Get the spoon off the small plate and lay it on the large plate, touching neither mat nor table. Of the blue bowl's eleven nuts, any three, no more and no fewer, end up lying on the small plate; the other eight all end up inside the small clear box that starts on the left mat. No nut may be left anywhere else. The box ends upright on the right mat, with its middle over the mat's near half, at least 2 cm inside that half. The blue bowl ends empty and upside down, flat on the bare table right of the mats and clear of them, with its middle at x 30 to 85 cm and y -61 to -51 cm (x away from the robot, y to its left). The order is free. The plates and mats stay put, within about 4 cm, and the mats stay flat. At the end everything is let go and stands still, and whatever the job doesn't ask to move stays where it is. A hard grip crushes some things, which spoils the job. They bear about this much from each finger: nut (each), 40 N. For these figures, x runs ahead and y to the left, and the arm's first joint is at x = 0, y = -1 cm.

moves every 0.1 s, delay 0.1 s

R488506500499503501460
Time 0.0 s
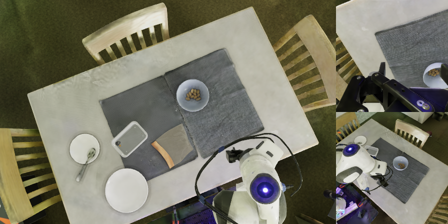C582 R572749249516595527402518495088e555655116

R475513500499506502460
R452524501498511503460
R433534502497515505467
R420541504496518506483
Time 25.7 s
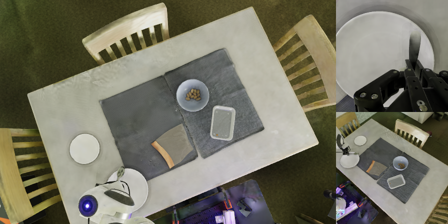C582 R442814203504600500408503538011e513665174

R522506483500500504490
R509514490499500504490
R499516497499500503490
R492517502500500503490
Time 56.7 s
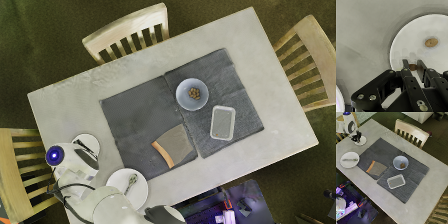C582 R409820243502600499456502590020e491692184

R485504512
R486502512
R486501512
R486501512
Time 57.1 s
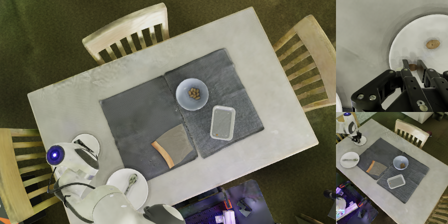C582 R409821243503600499456502590020e490694185

R486501512
R486501512
R486501512
R487501511
R489500509
R492498505
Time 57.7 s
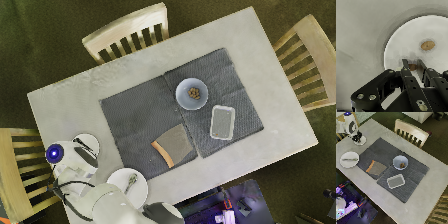C582 R407822245502600500456501590020e490696186

R495497502
R498497499
R500497498
R502498497
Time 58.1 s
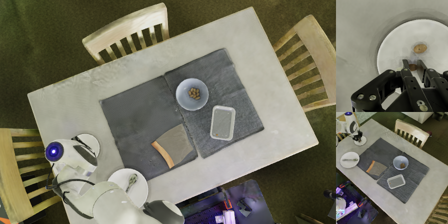C582 R405822247500600500456500590020e490698187

R503499498
R503499498
R503499498
R503499498
R503499498
R503499498
R503499499
R502499499
R502498499
R502498499
R502498499
R502498499
R502498499
R501498500
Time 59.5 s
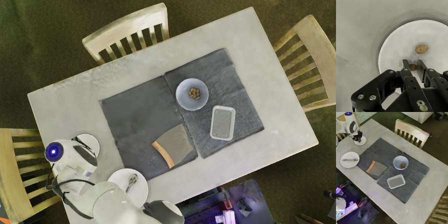C582 R405822246500600500456501590020e490697187

hold
hold
hold
hold
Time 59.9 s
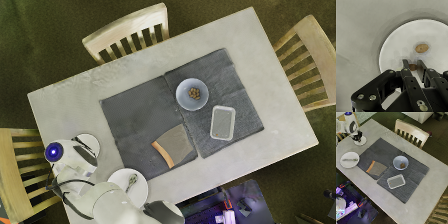C582 R405821246500600500456500590020e490697187

hold
R500501500500499500515
R500500500500499500515
R500500500500499500515
R499500501500499500506
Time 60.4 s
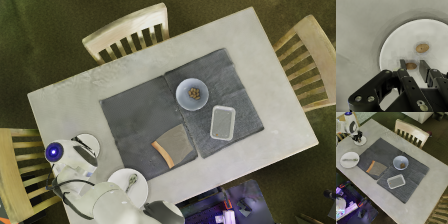C582 R405821246500600500456501590035e490697187

hold
hold
hold
hold
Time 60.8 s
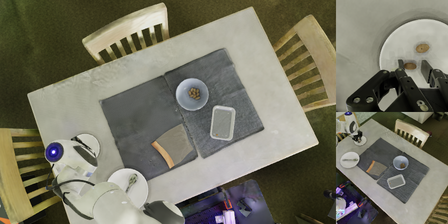C582 R405821246500600500455501589035e490696187

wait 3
R500488501
R501477502
R512472507
R524471512500499500500
R547478522499498500500
R566484528499497500500
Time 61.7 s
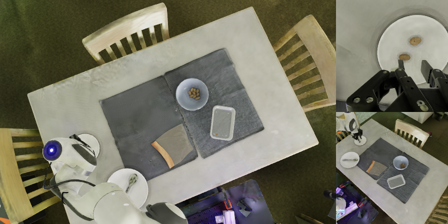C582 R409813250500600501454500589035e494691187

R580488534499497500485
R584489536499498501485
R584489535500498502487
R582488533500498502500
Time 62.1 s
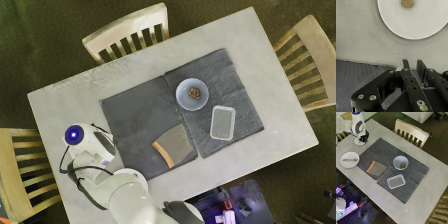C582 R430811262502600500451501587019e502684190

R580487532500497502500
R578487532500497502500
R576487533500497503500
R576488534500498503500
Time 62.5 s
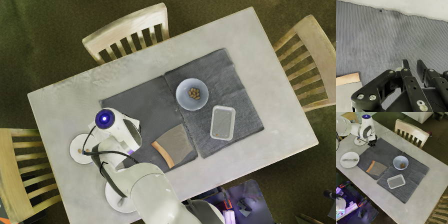C582 R456807274503600499448502585020e513678193

R575488535500498503500
R574489536500498504500
R573489536500498504500
R572489536500499504500
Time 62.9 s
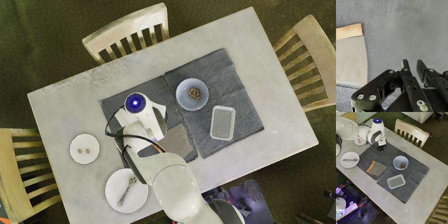C582 R481804286503600500444502583020e522674196

R572489536500499504500
R571488536499498503500
R567488536499498503500
R563488538499499503500
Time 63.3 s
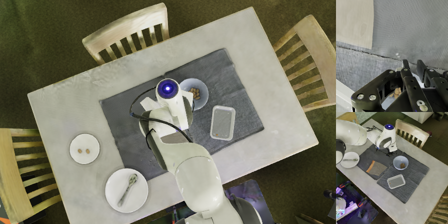C582 R507801297503600500442502581020e531673199

R550491535499499504500
R540496532499499504500
R523509525500499504500
R511522520500500503500
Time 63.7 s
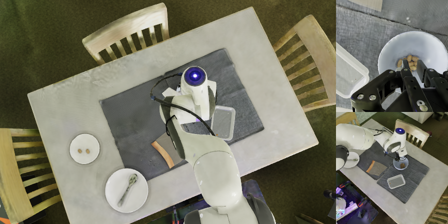C582 R526796305503600500440502580020e537674201

R500524514
R494520513
R492513513501501503500
R492508513501501503500
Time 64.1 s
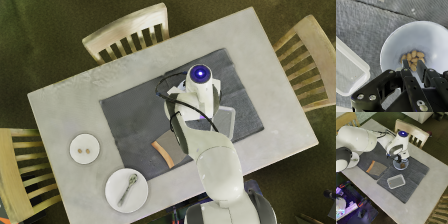C582 R529800306503600498439503579020e538676204

R492506513502501503500
R492506512501501503500
R493506510501501503500
R495506507
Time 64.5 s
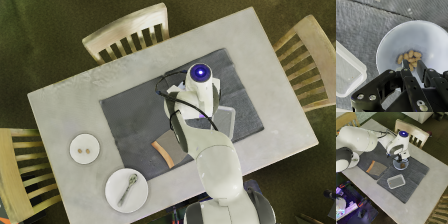C582 R528801308501600499440502580020e538677205

R497504505
R499502502
hold
R500498499
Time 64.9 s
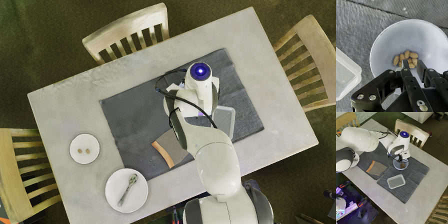C582 R527803310500600499440501580020e538679206

R500497498
R500498498
R500498498
R500498498
R500498498
R501498498
R501498498
R501498498
R501498498
R501498498
R500498498
R500498497
R500499497
R500500497
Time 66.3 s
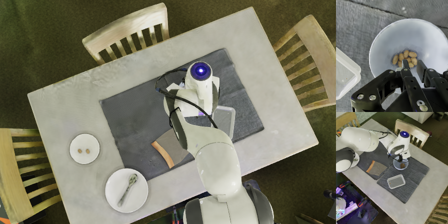C582 R527802311500600500440500580020e538679206

R501501496
R501501497
R501500497
hold
hold
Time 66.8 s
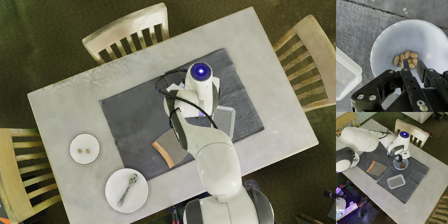C582 R528802310500600499440501580020e538679206

hold
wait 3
R495510500500502500500
R491518499500505500500
R488529499500507500500
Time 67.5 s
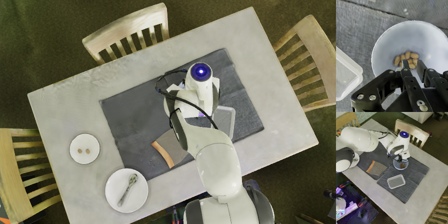C582 R527803309499600499440501580020e538679206

R486539501501509499500
R489541504501507499500
R491540507501506498500
R494536509501504499500
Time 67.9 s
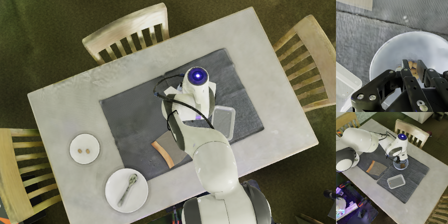C582 R524810307499600498444501583020e537681207

R496532510501503499500
R497527511501503499500
R497525512501503499500
R496520512502503499500
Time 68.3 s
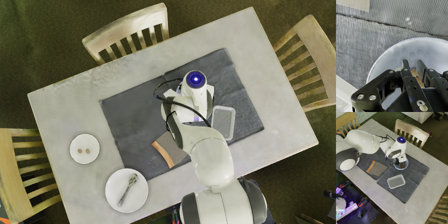C582 R524817306499600498445501583020e536684210

R496516512502502499500
R496513512
R496510511
R496509511
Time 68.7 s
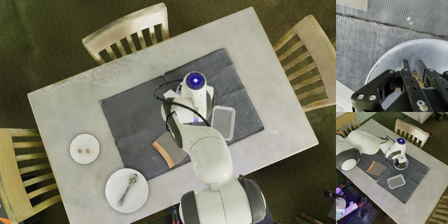C582 R524820306499600498445501584020e536686211

R496509511
R496509511
R496509510
R497507508
R499505505
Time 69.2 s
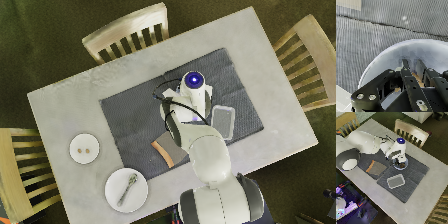C582 R523822308499600499446500584020e535687212

R502501503
R503499500
R503499498
R502499498
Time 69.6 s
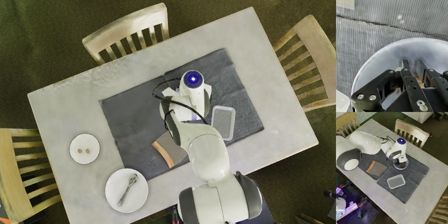C582 R523822309500600500447500585020e535689213

R501499498
R501499498
R501499498
R501499498
R501499498
R500499498
R500499498
R500499498
R500499498
R500499498
R500499498
R500499498
R500499498
R503499499
R506500501
R508500503
R510500505
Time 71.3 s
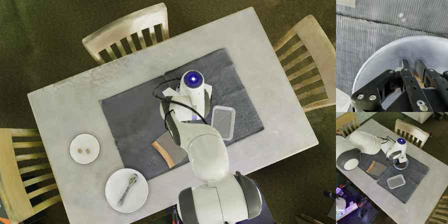C582 R524822309500600500447500585020e535689213

R511500507
R511500508
R508500508
R505500507
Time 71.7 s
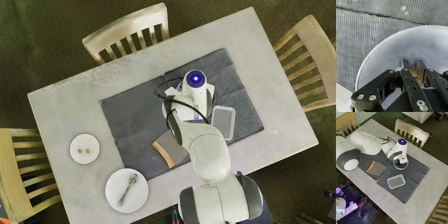C582 R527822310501600500448501585020e535689213

R501500506
R499500505
R499500505
R499500505
R499500505
R499500505
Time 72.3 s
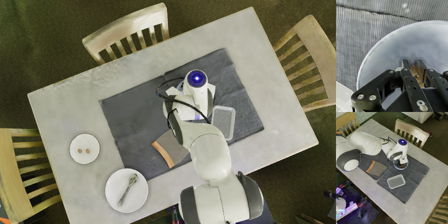C582 R527822310501600500448501585020e536689213

R499500505
R499500505
R499501504
R500503503
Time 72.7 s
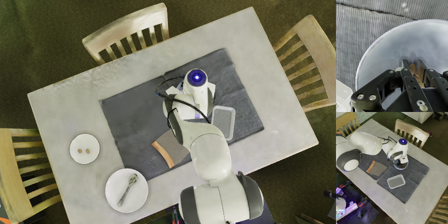C582 R527821311501600500446501584020e536689213

R499503502
R499503501
R499502500
hold
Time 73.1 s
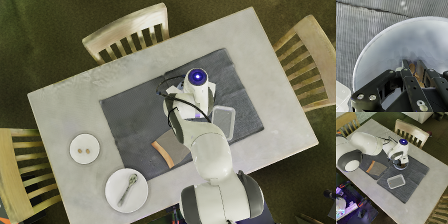C582 R527822311500600500446501584020e536689214

hold
hold
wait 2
R500499500500501500481
R500499500500501500481
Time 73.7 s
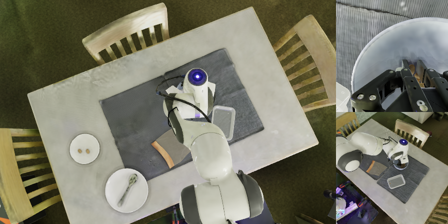C582 R527822311500600499447500584018e536690214

R500499500500500500483
R501499500500500500491
R501499500500500500491
R501499500500500500491
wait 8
R500487499
R500474499
R496454497500502500491
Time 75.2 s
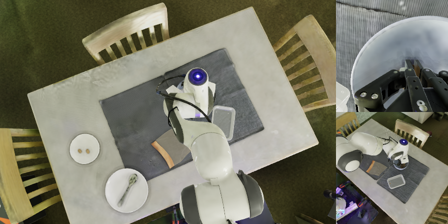C582 R527822312500600500447500585010e536689213

R493437494499503500491
R481435486499505499491
R471441479499506499491
R452462469500506498491
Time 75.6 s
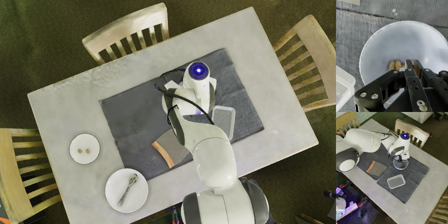C582 R524806312498600500448499585010e536683209

R439482460500507497491
R431499454500507497491
R428508453500506496491
R429511456501506496491
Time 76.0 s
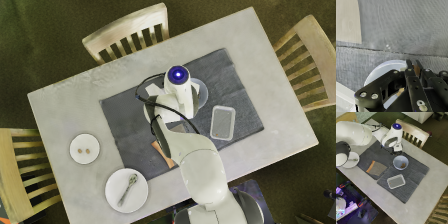C582 R503799304497600498453500588010e530677202

R430511459502506497491
R431510461502506497491
R431510463502506497491
R431511464503506497491
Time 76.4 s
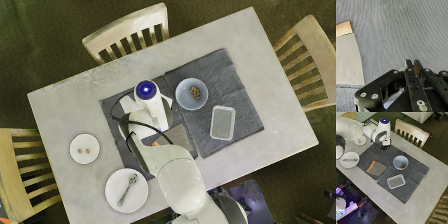C582 R478802291497600497457502590010e522677198

R430513466503506496491
R428516469503506496491
R426518471503506497491
R424518474503506497491
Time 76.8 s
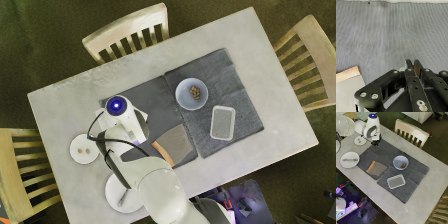C582 R452804276497600496462502593010e512679194

R424519476503506497491
R423519476503506497491
R423519476503506496491
R424518476503506496491
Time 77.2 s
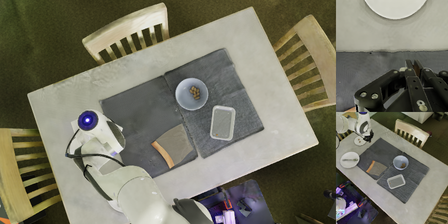C582 R431807267497600497466502594010e504684192

R426518477503505496491
R435518482503505496491
R444518487503505497491
R461524496503504497491
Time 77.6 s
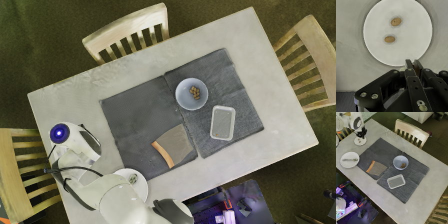C582 R409810257498600496470503595010e494693189

R475530501504504497491
R488531505503503497491
R494529506503502497491
R497521506504502497491
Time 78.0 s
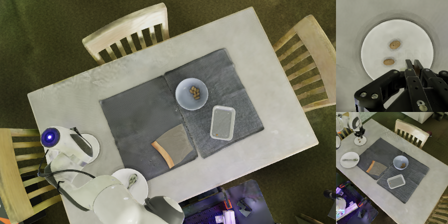C582 R402816255498600496472503596010e489702189

R497514506504502498491
R497509506504502498491
R497507506504501498491
R497507506504501498523
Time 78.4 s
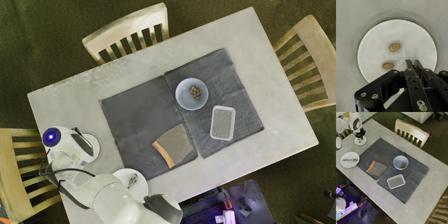C582 R402820255499600496473504596010e488705190

R498507506504501498523
R499507505504501498523
R499507505504501498510
R499507505504501498500
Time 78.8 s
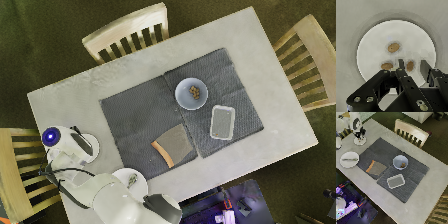C582 R401820256499600496473503596033e488705190

R498506504503501498500
R497505503
R497503502
hold
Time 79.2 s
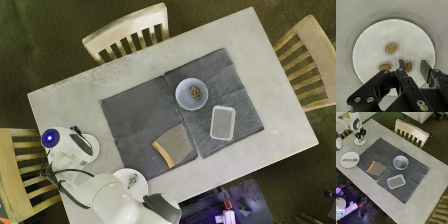C582 R401822256500600499474501596032e488707190

hold
R502498501
R503486501501501499508
R504475500501501497508
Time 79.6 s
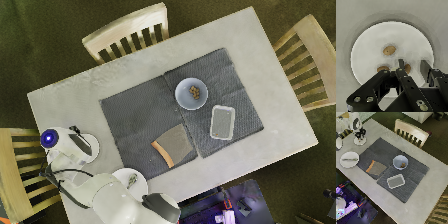C582 R400822257500600499474501597033e487708190

R516470502502502494507
R529468503502503491500
R552472508502505488500
R571478512502506486500
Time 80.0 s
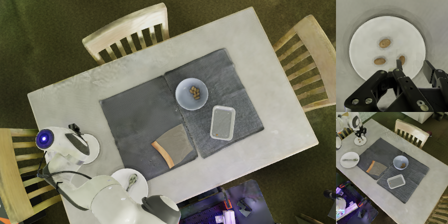C582 R404815261506600504476498597040e488705189

R588482514502506484500
R598484513502507483500
R601483511502507482500
R601482508502508482500
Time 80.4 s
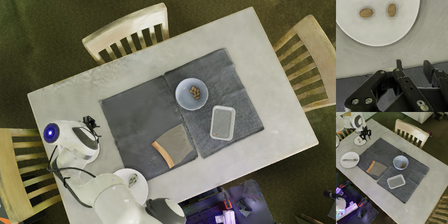C582 R425812269521597507482496598040e490699189

R599482507502508482500
R598482506502507483500
R597483506502507483500
R597483505502507483500
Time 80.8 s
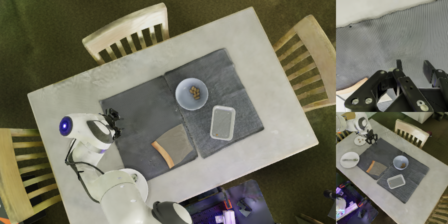C582 R452808277540591510488494599040e494693189

R596483505502508483500
R595484505502508483500
R594484505502508484500
R594485506502507484500
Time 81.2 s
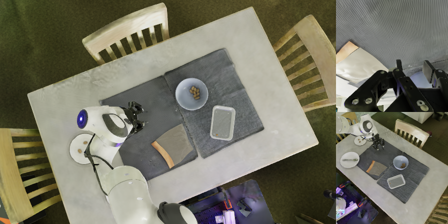C582 R480805285557582511494490599040e496690189

R593486505502507484500
R591486505502508484500
R582489503501507486500
R574492503501507488500
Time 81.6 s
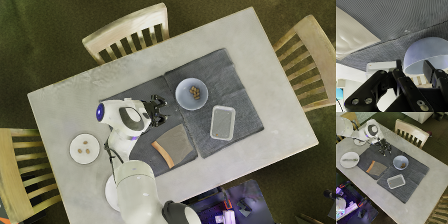C582 R506800292571569511499485599040e498689191

R558497501500505491500
R547500498499505492500
R530503494498503495500
R519504491498502497500
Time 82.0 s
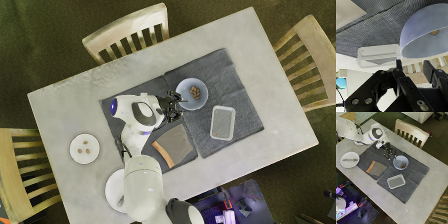C582 R522797295578562510502482598040e499690192

R512504490498501499500
R509503490
R509503490497501500500
R509503489497501500500
